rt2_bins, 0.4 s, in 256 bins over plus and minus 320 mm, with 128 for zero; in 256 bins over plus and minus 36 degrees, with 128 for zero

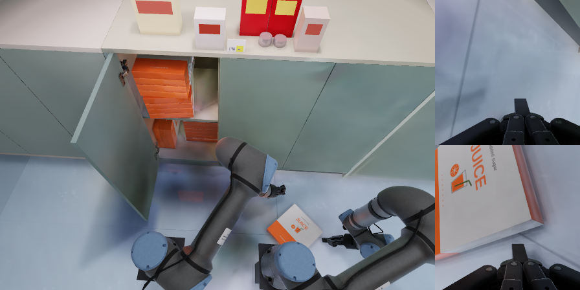R 186 -557 31, 13 66 -74, 43 -71 -56, 0. L 419 -336 86, 22 -69 -69, 22 -65 73, 0. Camera -111 7 1454, 51 3 -86, 7 -100 0

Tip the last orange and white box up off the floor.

0 128 128 128 128 128 128 255 117 119 113 128 127 113 255
